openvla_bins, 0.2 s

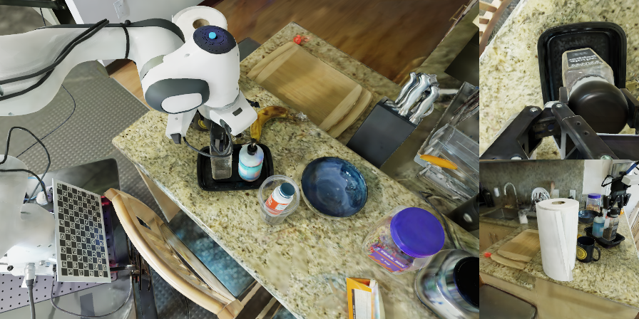R -50 -36 823, -4 47 88, 3 -88 47, 53. Camera 887, 2 -46 -89

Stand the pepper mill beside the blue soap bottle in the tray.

128 130 133 128 128 128 112
